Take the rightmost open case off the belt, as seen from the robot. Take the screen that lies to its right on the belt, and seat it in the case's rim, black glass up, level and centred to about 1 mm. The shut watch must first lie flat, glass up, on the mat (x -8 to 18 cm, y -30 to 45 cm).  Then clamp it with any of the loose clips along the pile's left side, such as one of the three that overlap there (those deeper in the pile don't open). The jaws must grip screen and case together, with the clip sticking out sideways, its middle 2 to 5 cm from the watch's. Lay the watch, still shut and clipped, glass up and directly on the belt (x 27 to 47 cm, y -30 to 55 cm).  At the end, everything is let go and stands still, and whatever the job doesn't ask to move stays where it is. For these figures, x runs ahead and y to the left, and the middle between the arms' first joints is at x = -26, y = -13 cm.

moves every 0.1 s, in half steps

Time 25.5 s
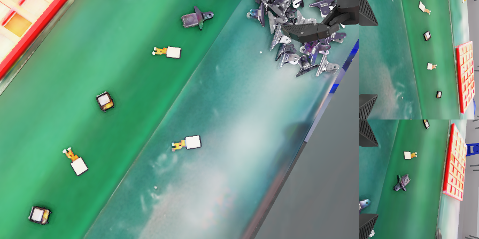C579 R555642342422559522528501596108e658628273 L487646185446560559573500568108e600602120

R486506497498498492460 L491506528496502498460
R471514494498498485460 L483512557492504495460
R458508492500494484460 L479506578495506496460e408540471
R469502491499494491466 L486500555498504497474e433522477
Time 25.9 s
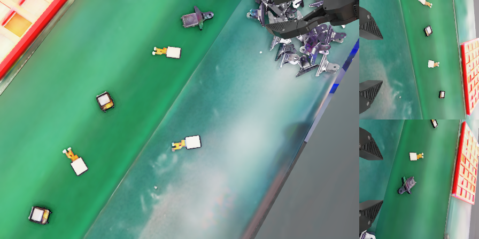C579 R550644341428566520526500596067e653629283 L484649194449564557574500567068e588608117

R470502497499496491482 L489504551495506496490
R469512495496498486491 L483508561492504495500
R459510494500492488500 L479504578493506497500
R474504495498496489500e509460597 L486498550
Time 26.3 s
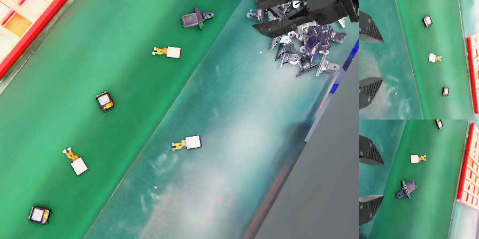C579 R544647339432572517523499597054e647628294 L481651205452569554576501565062e572617119

R489502497497502490500e522448599 L492494526
R489498504498504485500e506438620 L489506537498502497500
R478498502498500480500e480432631 L483512561494504494500e402540535
R468498501496498477500e455432632 L476506577493506497500e387542549
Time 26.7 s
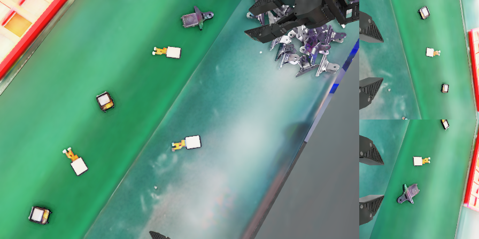C579 R540650338437577515522499598054e647622308 L478653214455572552577501564062e559623124

R473496502496500481500e461440607 L480502549495504499500
R470500504498500480500e447448590 L483500554498504497500
R468508505497498479500e439454574 L481508562494504494500
R463512496496496481500 L479508578494506494500e401510557
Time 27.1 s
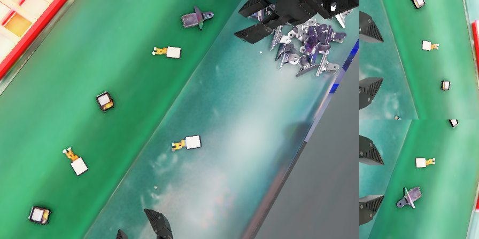C579 R535651338449585512521499598054e637613324 L475655225459576550578501562062e544629136

R472506500498496489500 L481502551
R472508496498496489500e470456543 L480508545493502497500
R469512495498496485500e458446551 L482512560491504493500
R469516500499496479500 L475510571491504493500
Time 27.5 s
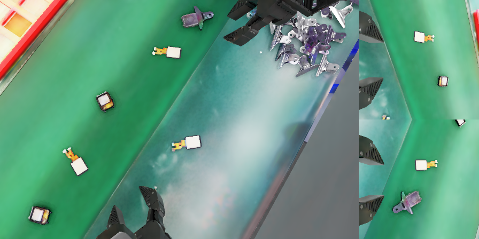C579 R529654337457590510519498598054e628605332 L471657236463580547580501561062e529628144

R476508498499498487500 L481508546495502496500
R472506496498498489500 L486508550495504496500e451484531
R468512493498496485500e443462522 L483512561492504495500e443482548
R462514490497494483500e432454522 L476512570492504495500
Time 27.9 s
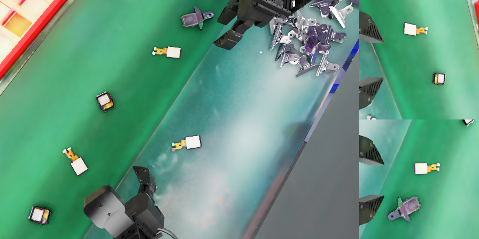C579 R524657335467594507516499599054e616600335 L467659247467583544581501559062e518625153

R476504503500498488500 L487506549495504496500
R474504499498498489500 L486506548495504496500
R469512495498496485500 L480512561492504495500e448466545
R460512491497496483500e423460499 L480512572491504493500e441456554
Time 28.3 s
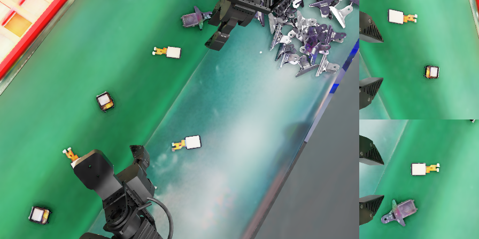C579 R518659334476597504514499599054e604595336 L464662259471586541582501557062e510621164

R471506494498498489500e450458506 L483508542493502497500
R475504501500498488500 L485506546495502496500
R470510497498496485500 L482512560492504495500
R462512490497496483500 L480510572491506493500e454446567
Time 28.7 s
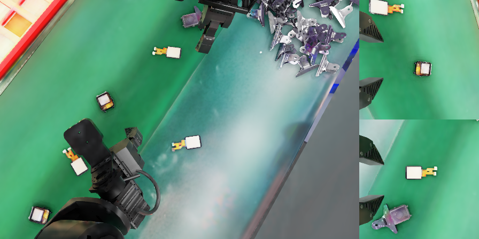C579 R513662334486599503512499599054e591589334 L461664270475589538584500555062e503615175

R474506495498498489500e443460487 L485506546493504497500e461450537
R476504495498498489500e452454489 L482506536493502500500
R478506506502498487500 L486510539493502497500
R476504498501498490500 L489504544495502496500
